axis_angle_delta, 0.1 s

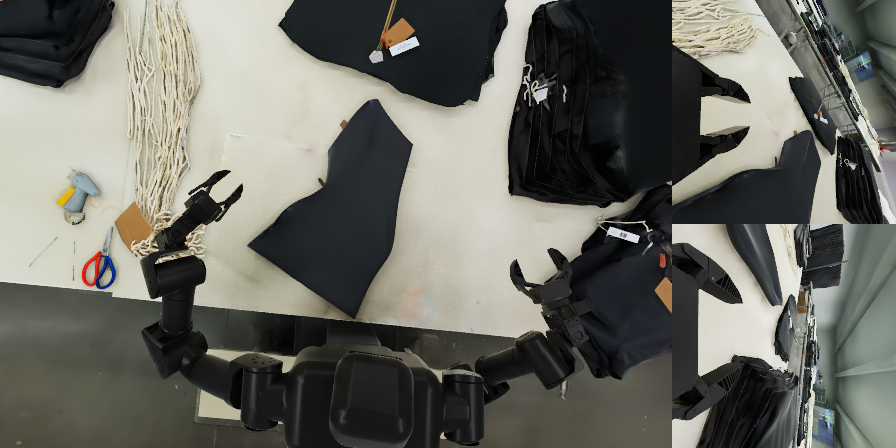R 367 -441 200, 90 36 -26, 38 -92 2, 94. L 500 378 182, 70 -43 -57, -67 -68 -31, 41. Camera 371 90 1232, 3 0 -100, 7 -100 1

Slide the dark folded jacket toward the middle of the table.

left position: 1.0 -2.2 -0.8; rotation: 0.52 -0.27 -0.81 9.9; gripper: 4.0
